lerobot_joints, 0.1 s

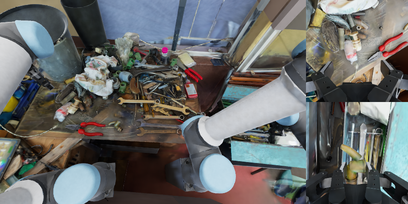R joints -262 -69 124 -144 -90 12, 198 -682 -4, 0 1 -100, -100 7 1, 34. L joints -172 -103 113 -100 -90 49, 371 414 264, 0 0 -100, -66 -75 0, 85. Camera 18 1 706, 47 -5 -88, -7 -100 3
{"right_j1.pos": -261.9, "right_j2.pos": -69.4, "right_j3.pos": 124.0, "right_j4.pos": -144.4, "right_j5.pos": -90.2, "right_j6.pos": 12.0, "right_grip.pos": 40, "left_j1.pos": -172.3, "left_j2.pos": -102.7, "left_j3.pos": 113.1, "left_j4.pos": -100.4, "left_j5.pos": -90.1, "left_j6.pos": 48.5, "left_grip.pos": 100}

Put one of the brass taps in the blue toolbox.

{"right_j1.pos": -265.2, "right_j2.pos": -67.0, "right_j3.pos": 122.7, "right_j4.pos": -145.5, "right_j5.pos": -90.2, "right_j6.pos": 12.4, "right_grip.pos": 0, "left_j1.pos": -172.3, "left_j2.pos": -102.7, "left_j3.pos": 113.1, "left_j4.pos": -100.4, "left_j5.pos": -90.1, "left_j6.pos": 48.5, "left_grip.pos": 100}
